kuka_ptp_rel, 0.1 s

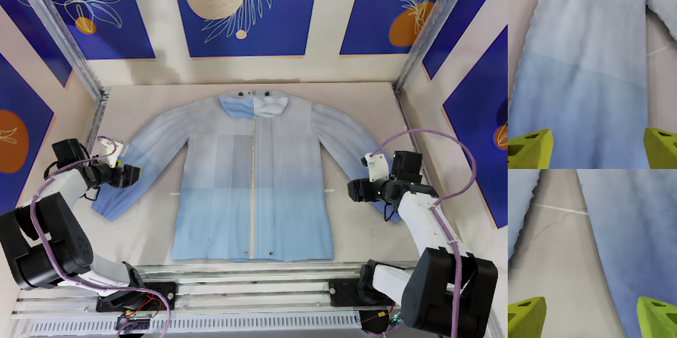R joints -14 66 34 -27 -17 -21, 282 -331 72, 55 15 -82, 21 -98 -4, 58. L joints 25 88 47 -17 33 40, 358 373 84, 64 -29 -71, -41 -91 1, 59. Camera -116 -7 857, 51 0 -86, -2 -100 -1

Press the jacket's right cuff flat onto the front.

R: PTP_REL {A1 -1.16, A2 1.79, A3 0.85, A4 0.53, A5 -0.90, A6 -1.26}
